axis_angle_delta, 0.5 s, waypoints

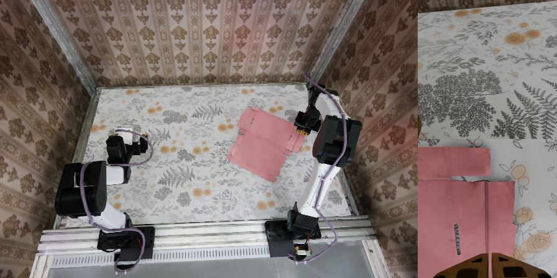R 405 -430 60, 2 -5 -100, -54 -84 3, 0. L 393 322 85, 91 2 -41, -1 -100 -6, 93. Camera -146 25 935, 52 -3 -86, -5 -100 1

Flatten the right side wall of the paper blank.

right position: -0.8 0.7 -0.9; rotation: 0.83 0.55 0.06 3.2
left position: 0.0 0.0 0.0; gripper: 9.3
